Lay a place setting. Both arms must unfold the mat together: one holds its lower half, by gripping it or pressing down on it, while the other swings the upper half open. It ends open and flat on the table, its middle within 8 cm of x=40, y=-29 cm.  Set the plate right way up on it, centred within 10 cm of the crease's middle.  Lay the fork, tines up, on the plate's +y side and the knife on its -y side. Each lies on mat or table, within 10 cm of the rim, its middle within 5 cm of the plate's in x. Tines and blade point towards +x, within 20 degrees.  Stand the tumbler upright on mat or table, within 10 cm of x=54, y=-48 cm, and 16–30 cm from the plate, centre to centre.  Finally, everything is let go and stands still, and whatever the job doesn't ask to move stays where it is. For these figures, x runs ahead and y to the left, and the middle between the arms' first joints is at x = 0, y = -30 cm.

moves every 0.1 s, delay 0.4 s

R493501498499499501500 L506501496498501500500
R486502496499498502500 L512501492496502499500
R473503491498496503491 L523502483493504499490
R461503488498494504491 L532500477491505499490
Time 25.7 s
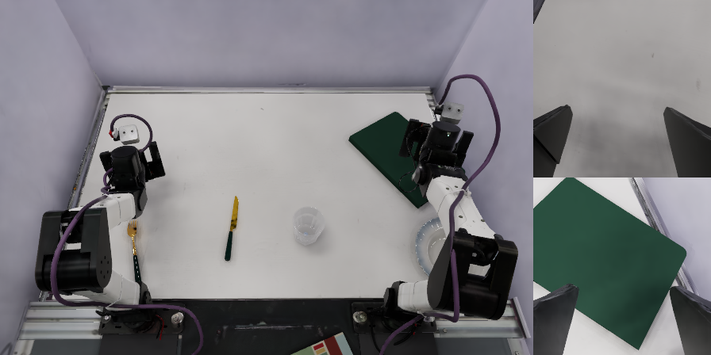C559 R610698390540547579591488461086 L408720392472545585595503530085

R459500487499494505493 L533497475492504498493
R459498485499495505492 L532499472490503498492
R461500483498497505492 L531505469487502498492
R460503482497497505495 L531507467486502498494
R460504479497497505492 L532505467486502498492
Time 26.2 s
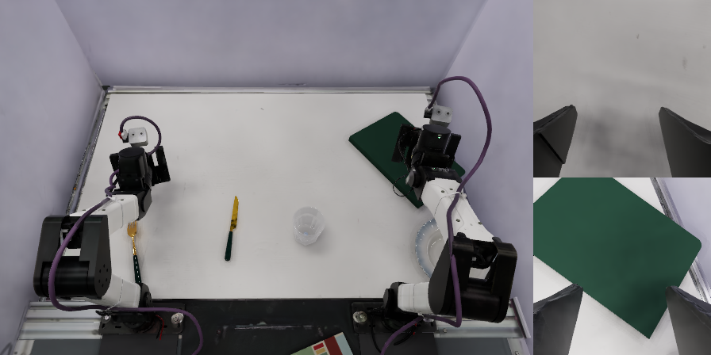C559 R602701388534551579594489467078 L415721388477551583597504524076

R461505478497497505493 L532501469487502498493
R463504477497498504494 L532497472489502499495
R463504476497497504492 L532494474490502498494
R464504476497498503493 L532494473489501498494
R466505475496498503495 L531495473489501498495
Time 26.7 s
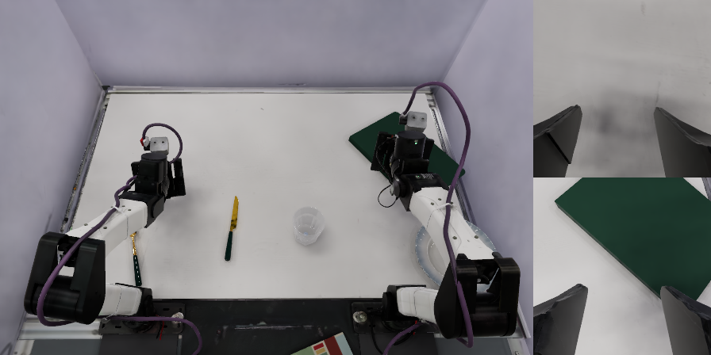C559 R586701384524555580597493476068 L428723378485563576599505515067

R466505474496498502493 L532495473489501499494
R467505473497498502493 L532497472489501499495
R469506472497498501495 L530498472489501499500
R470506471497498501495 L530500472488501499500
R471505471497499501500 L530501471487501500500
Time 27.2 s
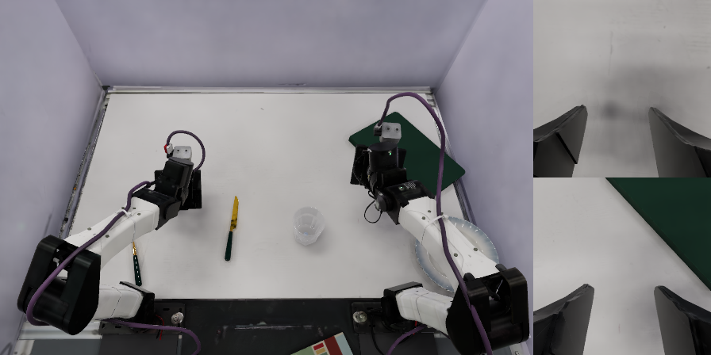C559 R568704375512560579599497487055 L444725366493575565600505505056

R473505471498499500500 L531502471487501500500
R475505471498499500500 L532501472487501499493
R479505474499500499500 L528501474488501499493
R484504478499501499500 L525501477489501499495
R489503482500501499500 L521500480490500499500
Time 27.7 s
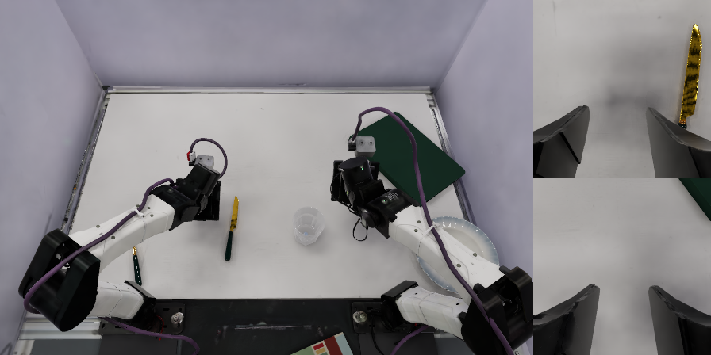C559 R552706365503564577600498498046 L458725356499584555600503497052

R493502486 L517500483492500499500
R496502489500502499500 L514499486493500499500
R497502490 L511498488494500499500
R498502492500502498500 L510498490495500499500
R499501493501502498500 L510497492496500500500
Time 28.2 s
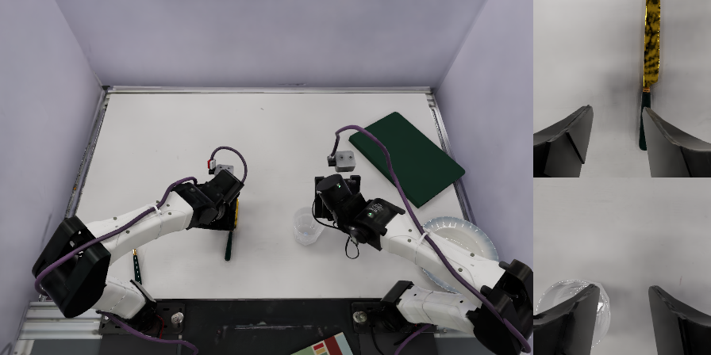C559 R541708356497565576600499505046 L468726348502590544600502492046

R499501494501502498500 L510498492496500500500
R499501494501502498500 L510498493496500500500
R499501495501502497500 L509498493496500500500
R501501497501503497500 L506497495
R503501499501503497500 L504497496
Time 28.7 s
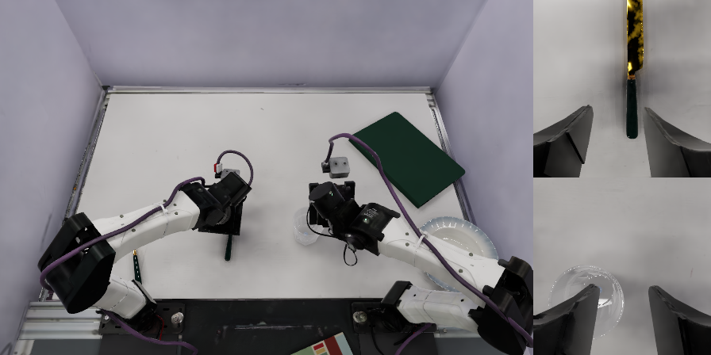C559 R538709352495566575600500507046 L472726345503592539600500491046

R505499501501503498500 L502497497
R505498501501503498500 L502497498
R504498501502503498500 L502497498
R504498501502503498500 L502497498
R503497501502502499500 L502497499
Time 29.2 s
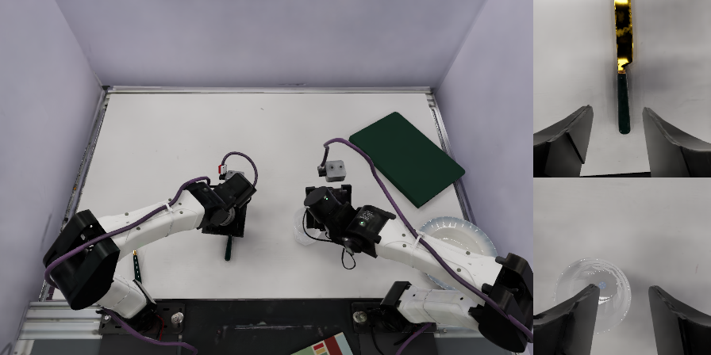C559 R536709350495566575600499508046 L474727343504593537600500490046

R502498501 L501499499
R501498501
hold
hold
hold
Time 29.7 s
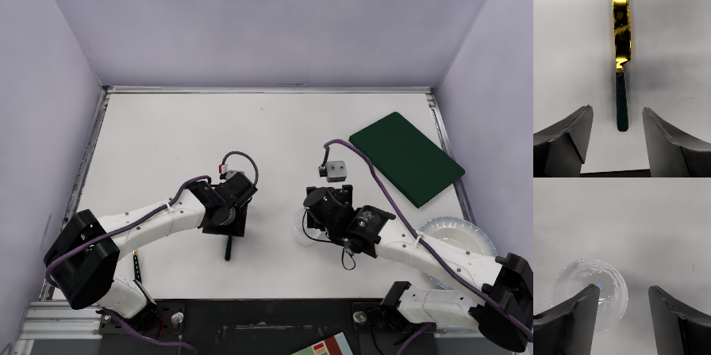C559 R537709351497566575600498506046 L475726343504593536600500491046

hold
R499508501 L501507500501499500492
R498517501 L502515499501498500492
R498528502 L502525499501497500492
R498536502 L500533499
R496531503 L497532500
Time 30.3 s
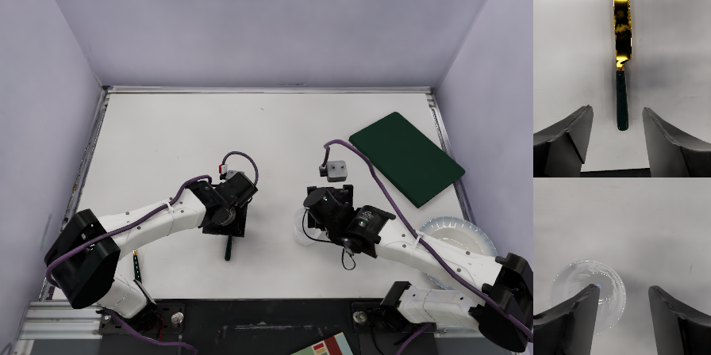C559 R537709351498565576600497505046 L475726343503593536600500491045

R495523504 L498525502
R494516505502500503500 L499519503503499499500
R496514503502500503500 L498517503503499499500
R497511502 L497514501
R498507501 L496510501
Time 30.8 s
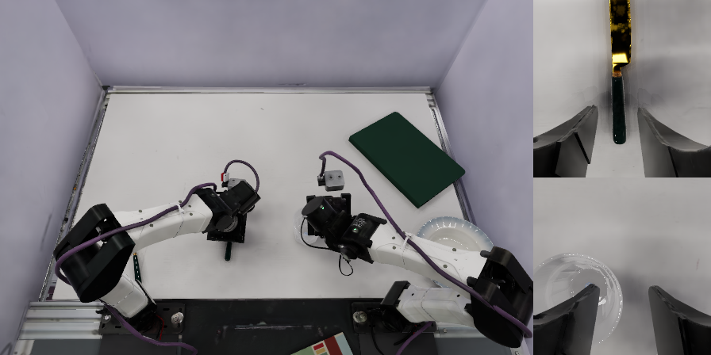C559 R539720350500567574600495505046 L475734341502594534600501493036

R498504502501500502460 L496506501502499500463
R499504501501500501460 L496505502502499500463
R500505501500500501467 L496506501502499500476
R503505498499500499489 L495506500502499501488
R503506497499499498489 L495505500501499501488
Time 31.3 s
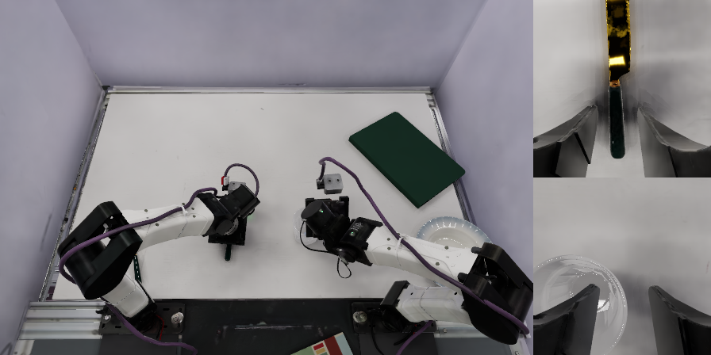C559 R538723350499566575600496505046 L475738341503594534600500493036

R504506497498499498489 L495506500501499501488
R504502497 L495499500
R504497497 L495493501
R503484498 L496475501
R503472498498499497490 L497458502
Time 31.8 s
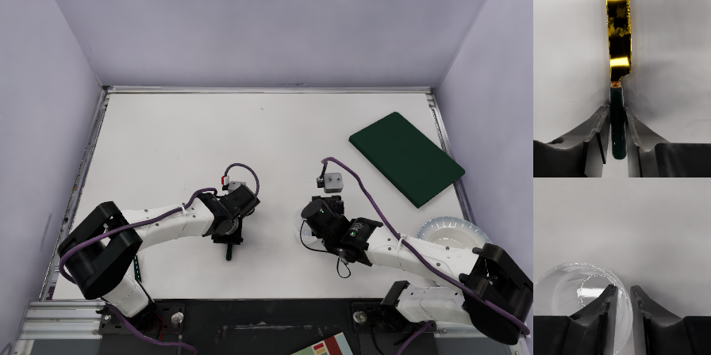C559 R536722351497564576600500505011 L476738342503594535600499493012

R501463500 L498445503
R498457502 L501438505503499499490
R499469501 L496455502
R501483500 L492474497
R501493499 L490488496499500503490
R500494500 L492491498
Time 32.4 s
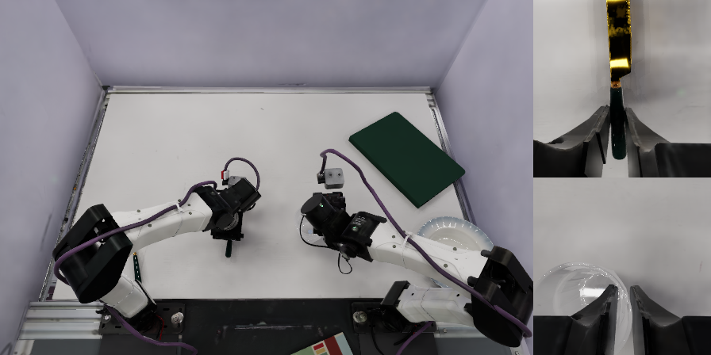C559 R537715351499566575600497504010 L476729342503594535600499493012

R497492502 L496490501
R496491503 L497490502
R496491504502499502490 L499489503
R496492503502499502490 L500490504
R497495502 L500493503
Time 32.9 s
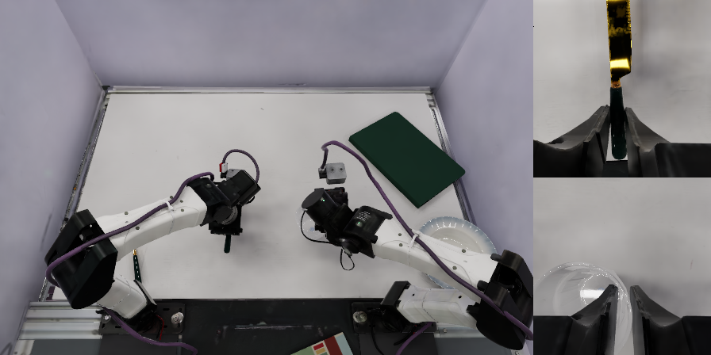C559 R538711350500567574600496504010 L476723342503594534600500493012

R498497501 L500498502
R498499501
R498499501
hold
hold
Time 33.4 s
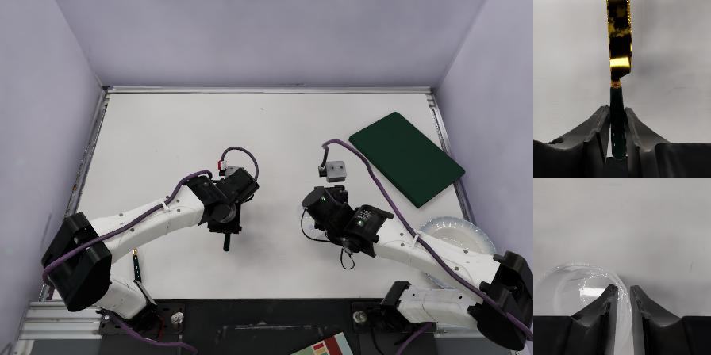C559 R537710351499566575600497505010 L476720342503593536600499493012

R498499501
hold
hold
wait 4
R497500507 L494501502
R494500514 L489502503500499500490
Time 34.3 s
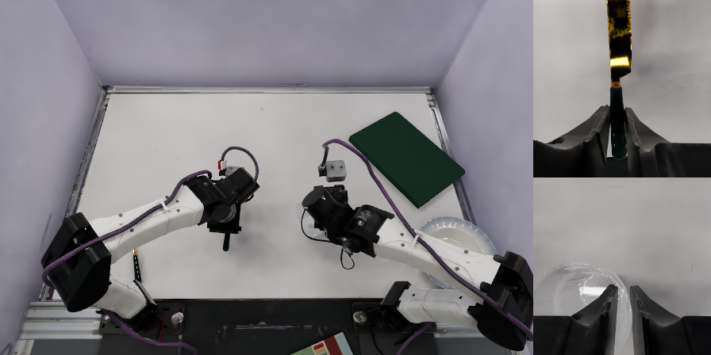C559 R537709351498566575600497505010 L475720342503593536600500493012

R488500527500499500490 L478502506
R485502537499498499490 L470502508500498500490
R484503540 L466502507
R483502543500496500490 L467500506500499498490
R483501543500495501490 L469501505
R484501546500495501490 L469502505499501497490
R488501533500496500490 L479502502499502497490
R489501534500496500490 L480502502499502497490
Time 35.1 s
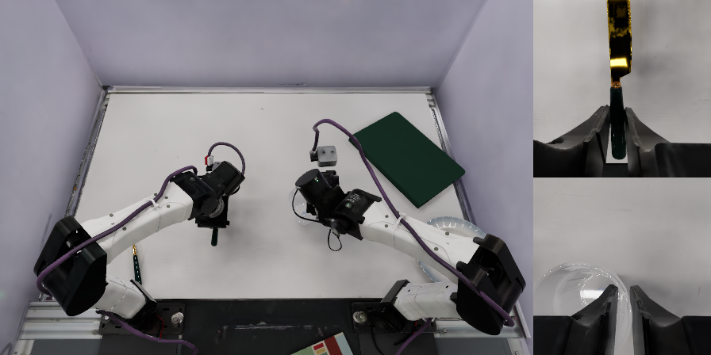C559 R532709362498566575600497505010 L466720346499593536600502497012

R491502535500495500490 L479502502500502497490
R492502544499496500490 L471503504500501497490
R495503535499497500490 L478502503500501497490
R496504534499496500490 L480502503500502497490
R497503535499495500490 L480502504500503497490
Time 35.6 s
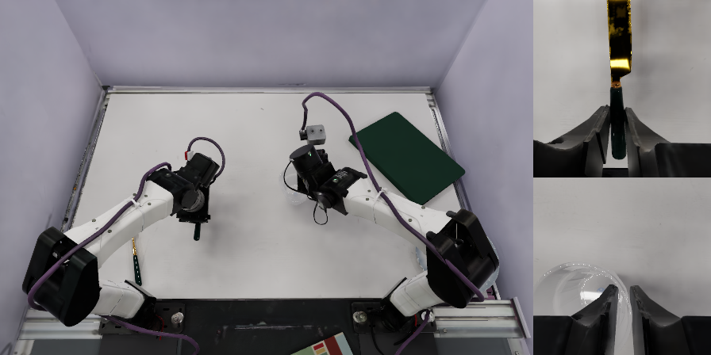C559 R527708376495566575600498509010 L455720349498593536600502500012

R498503544499495500490 L473503506500502497490
R500504535500497500490 L480502503500502497490
R501505533499496500490 L483505503500503497490
R502505534499495500490 L484509503501503496490
R503503543499495500490 L478512505501502496490
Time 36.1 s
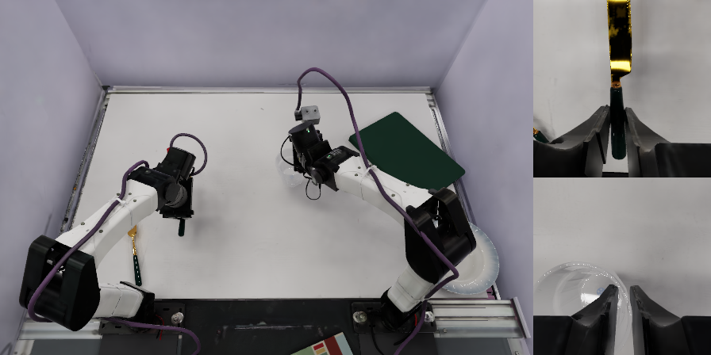C559 R525708389493566575599498512010 L445721352497593536600502502012

R506506534498497500490 L483511503501501497490
R509508531498496499490 L493514503501503497490
R509508530497495499490 L501519502501504496490
R510506538497494500490 L501525500500503496490
R511508529497496500490 L501522500499502496490
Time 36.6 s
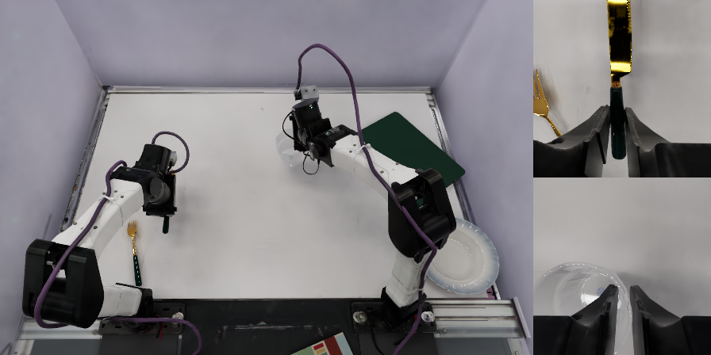C559 R525707405490565576599498514010 L434722354496593535600503504012

R515511527496496499490 L503520501500501497490
R515512526495495499490 L505519502501501496490
R516510535496494499490 L505522500501501496490
R514510526496495499490 L505519498500501497490
R519513524495496499490 L505516499500501497490
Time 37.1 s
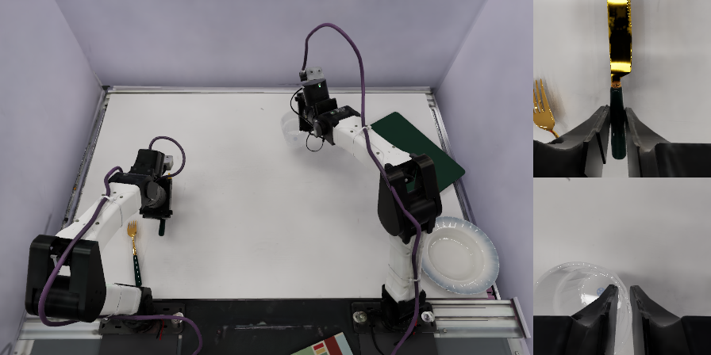C559 R530706421489563577599499516010 L430728355496594535600503503012

R520513523495495499490 L505513501501501497490
R521510531495494500490 L505514500501501496490
R519512522495495500490 L504513498500501497490
R522518521495496499490 L504510497499501497490
R520523517494495499490 L504507498499501497490
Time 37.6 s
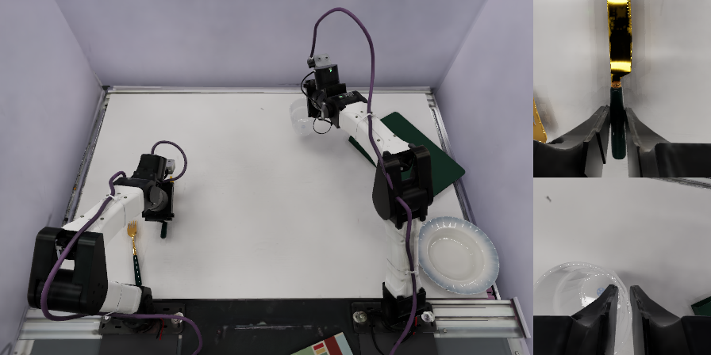C559 R535705432488564576598498518010 L430733355496593535600503503012

R518522522495494500490 L504506497499501497490
R514522516495495500490 L504505497499501497490
R511527507494496500490 L504505497500501497490
R506529499494497500490 L504505497500501497490
R500528497496497501490 L503504497
